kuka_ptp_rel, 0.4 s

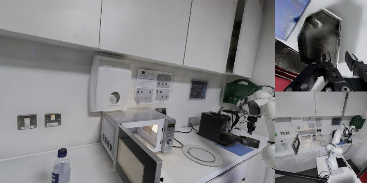R joints -37 37 -30 -77 18 109 75, 380 -612 105, -2 0 -100, 61 -80 -1, 34. Camera -132 956 520, 86 -50 -11, -49 -87 10

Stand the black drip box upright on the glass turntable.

PTP_REL {A1 -0.07, A2 1.32, A3 0.65, A4 -1.09, A5 0.49, A6 2.41, A7 -0.06}
GRIP(34.5)
